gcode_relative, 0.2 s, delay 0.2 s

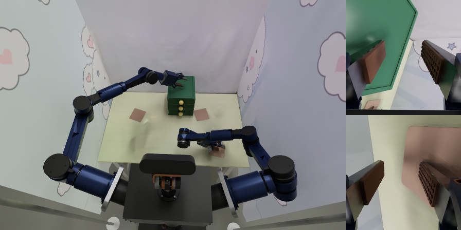R 332 -310 33, -3 -76 -64, 3 64 -77, 45. L 686 -48 282, 38 -66 -64, 32 -56 77, 46. Camera -187 -29 1282, 52 3 -85, 4 -100 -1

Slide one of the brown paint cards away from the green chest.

T1 G91 G1 X-11.7 Y0.1 Z0.0 A0.0 B0.0 C0.0 S45.2
T2 G91 G1 X0.0 Y0.0 Z0.0 A0.0 B0.0 C0.0 S45.1
